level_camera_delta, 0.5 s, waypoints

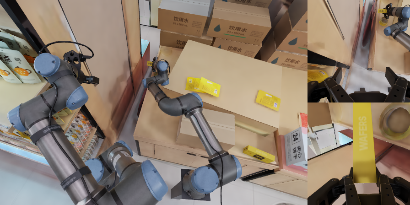R 14 1147 1143, -24 65 72, -12 71 -69, 41. L -316 662 530, 6 88 48, 100 -2 -8, 88. Camera 1364, 2 85 53, 100 -2 0

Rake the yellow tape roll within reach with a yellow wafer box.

R502523496498487502460
